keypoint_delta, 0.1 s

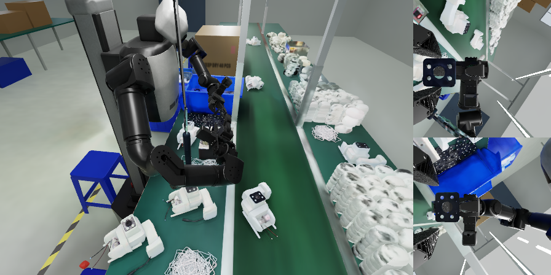R 66 547 833, -4 0 100, 57 -82 3, 64. L 61 547 882, 4 1 -100, -82 -57 -3, 44. Camera 819, 0 62 78, 100 0 0

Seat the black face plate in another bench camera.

R498500511498501501503494500 L500500500506504500495497500
